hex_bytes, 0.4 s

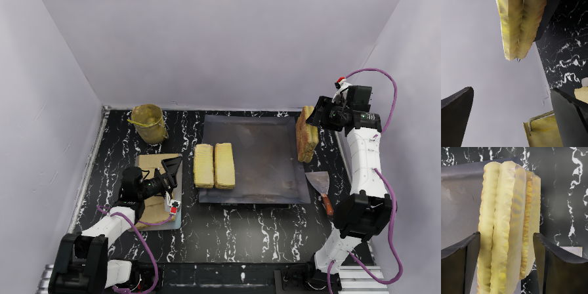R 369 718 571, -16 67 72, 97 26 -3, 59. L -133 826 432, 82 24 52, -26 97 -4, 87. Camera 985, 2 85 53, 100 -3 0

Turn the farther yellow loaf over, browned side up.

7858278567857E07B641E800800800800800800022
